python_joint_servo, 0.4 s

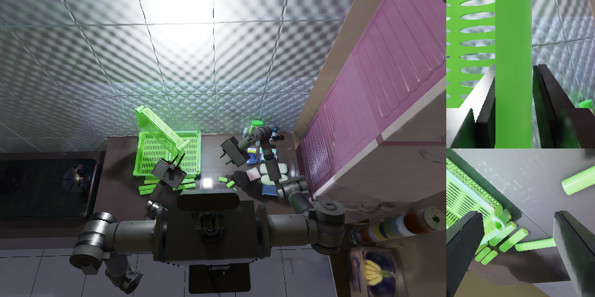R joints 137 -91 -106 -76 43 108 78, 450 -62 163, 0 50 -87, -73 -59 -34, 40. L joints -63 -86 125 -116 23 -22 5, 419 155 315, 72 -56 40, -50 -83 -26, 15. Camera -132 -33 1419, 46 -2 -89, -4 -100 0
right.servo_j([2.390, -1.595, -1.849, -1.327, 0.742, 1.892, 1.369])
right.gripper.move(0.040)
left.servo_j([-1.103, -1.499, 2.186, -2.025, 0.394, -0.391, 0.084])
left.gripper.move(0.015)

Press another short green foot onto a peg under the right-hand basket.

right.servo_j([2.288, -1.590, -1.807, -1.196, 0.594, 2.044, 1.318])
left.servo_j([-1.108, -1.499, 2.192, -2.030, 0.395, -0.389, 0.082])
left.gripper.move(0.000)
